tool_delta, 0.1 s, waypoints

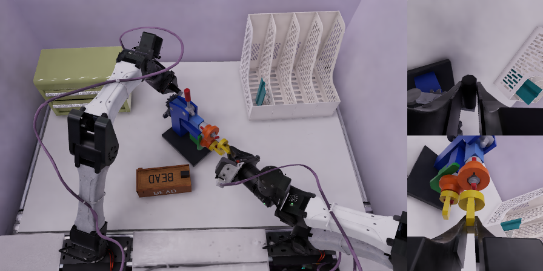R 96 770 403, -64 13 76, 43 -76 49, 9. L -90 798 664, 22 85 48, 62 -50 61, 18. Camera 952, 2 86 51, 100 -2 0

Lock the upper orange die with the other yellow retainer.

R495500513499501491491 L498500500500501501482
